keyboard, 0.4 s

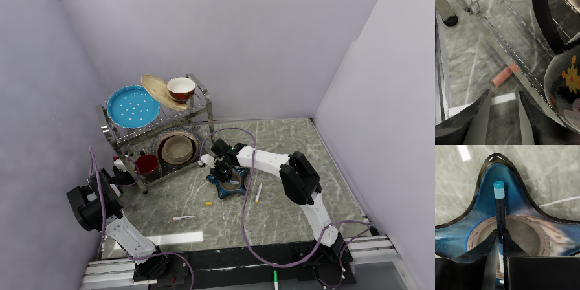R -4 808 438, -42 91 6, 16 1 99, 9. L -447 812 480, 15 41 90, 99 0 -17, 35. Camera 850, -2 78 63, 100 3 0

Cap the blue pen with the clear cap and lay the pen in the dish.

R> x9
